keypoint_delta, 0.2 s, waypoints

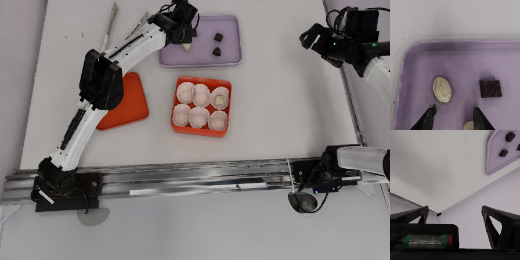R 360 706 524, -17 73 66, -87 -42 24, 90. L -58 844 675, 1 78 62, 100 -1 0, 38. Camera 890, 0 94 34, 100 0 0

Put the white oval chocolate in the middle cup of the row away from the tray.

R500500500 L491491506493496509485495502
